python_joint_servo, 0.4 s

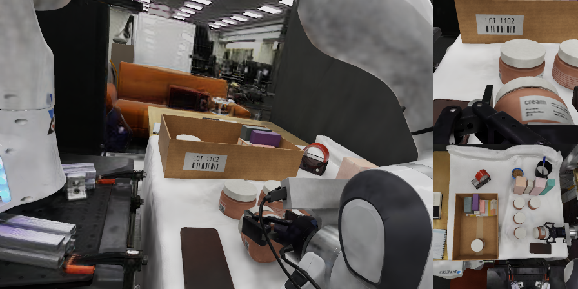R joints -9 57 -29 -105 67 77 8, 444 -76 83, -1 96 -28, 100 1 0, 89. Camera 183 -450 347, 31 90 -31, 95 -27 19
arm.servo_j([-0.165, 0.992, -0.509, -1.825, 1.170, 1.342, 0.147])
arm.gripper.move(0.089)

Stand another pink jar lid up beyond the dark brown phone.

arm.servo_j([-0.077, 0.836, -0.557, -1.903, 1.049, 1.418, 0.063])
